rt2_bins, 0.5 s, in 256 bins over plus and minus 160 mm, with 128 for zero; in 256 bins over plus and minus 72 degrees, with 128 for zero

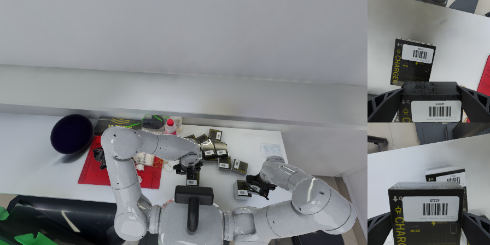R 230 -340 184, 0 0 -100, 15 99 0, 74. L 274 25 175, 0 0 -100, -21 98 0, 74. Camera -94 30 1226, 55 3 -84, 8 -100 1

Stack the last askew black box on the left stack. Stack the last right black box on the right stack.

0 129 131 125 127 128 130 163 119 121 122 128 128 123 161
